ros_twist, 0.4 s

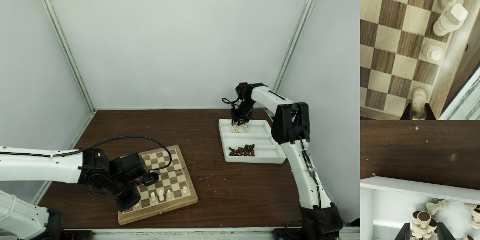R 537 -301 48, 20 11 -97, 7 -99 -10, 32. L 109 165 70, 14 -19 -97, -86 -51 -3, 14. Camera -177 6 656, 78 0 -63, -1 -100 -1

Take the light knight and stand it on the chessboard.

right_twist: {linear: {x: 0.001, y: 0.001, z: 0.002}, angular: {x: 0.00, y: 0.00, z: 0.00}}
right_gripper: {position: 0.033}
left_twist: {linear: {x: 0.000, y: 0.002, z: -0.003}, angular: {x: 0.01, y: 0.00, z: 0.00}}
left_gripper: {position: 0.000}
